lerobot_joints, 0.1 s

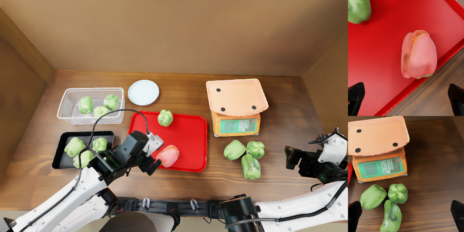R joints -76 65 77 -80 -45 -61, 169 -420 312, 76 -7 -64, -10 -100 -1, 95. L joints -37 56 42 -44 3 7, 194 85 155, 39 -38 -84, -71 -71 0, 92. Camera -4 -12 845, 48 2 -88, 3 -100 0
{"right_j1.pos": -75.7, "right_j2.pos": 64.8, "right_j3.pos": 76.9, "right_j4.pos": -79.8, "right_j5.pos": -45.1, "right_j6.pos": -60.6, "right_grip.pos": 99, "left_j1.pos": -36.6, "left_j2.pos": 55.9, "left_j3.pos": 41.9, "left_j4.pos": -43.7, "left_j5.pos": 3.0, "left_j6.pos": 7.3, "left_grip.pos": 96}

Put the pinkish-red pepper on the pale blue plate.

{"right_j1.pos": -75.7, "right_j2.pos": 64.8, "right_j3.pos": 76.9, "right_j4.pos": -79.8, "right_j5.pos": -45.1, "right_j6.pos": -60.6, "right_grip.pos": 100, "left_j1.pos": -43.6, "left_j2.pos": 60.5, "left_j3.pos": 37.4, "left_j4.pos": -38.4, "left_j5.pos": 0.2, "left_j6.pos": 1.7, "left_grip.pos": 97}
